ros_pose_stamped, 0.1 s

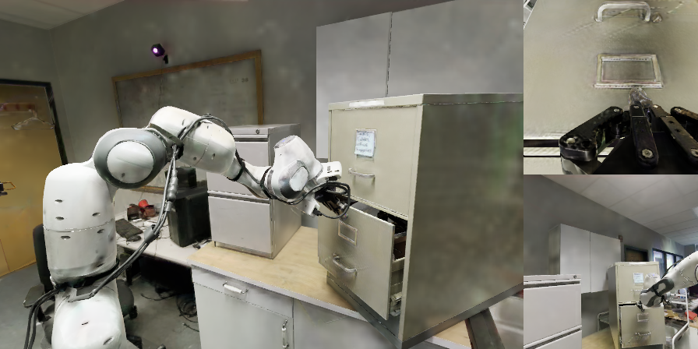R 643 -330 395, 51 -36 -78, 57 82 0, 0. Camera -179 -551 733, 82 53 -22, 54 -84 -4
pose: {position: {x: 0.6429, y: -0.3305, z: 0.3949}, orientation: {x: 0.283, y: 0.900, z: -0.098, w: 0.317}}
gripper: {position: 0.0000}

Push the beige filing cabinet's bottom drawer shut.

pose: {position: {x: 0.6913, y: -0.3616, z: 0.3948}, orientation: {x: 0.276, y: 0.900, z: -0.100, w: 0.324}}
